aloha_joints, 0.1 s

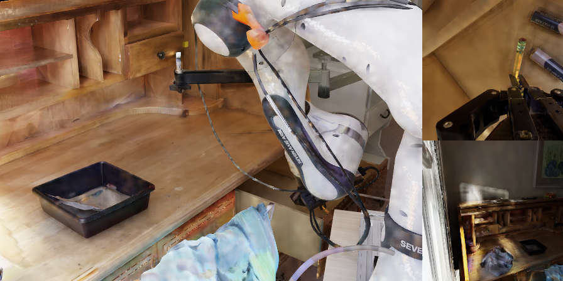R joints -18 67 -42 -132 -22 203 41, 167 -490 48, -19 -48 -86, 75 49 -44, 6. Camera 108 661 715, 26 -88 -40, -96 -28 0
[-0.322, 1.162, -0.733, -2.299, -0.380, 3.543, 0.708, 0.07]

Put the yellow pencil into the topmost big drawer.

[-0.315, 1.171, -0.737, -2.296, -0.372, 3.545, 0.711, 0.00]
